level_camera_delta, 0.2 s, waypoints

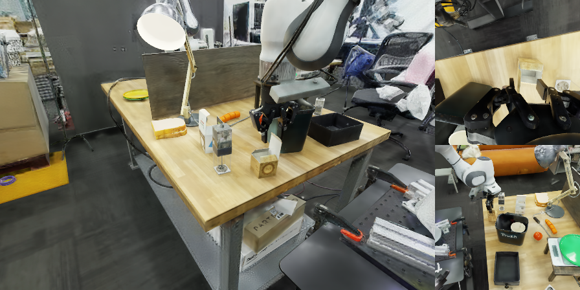R 157 305 592, 6 100 4, -94 7 -33, 47. Camera 431, 0 49 87, 100 1 0

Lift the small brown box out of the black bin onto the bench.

R510416499502498497540
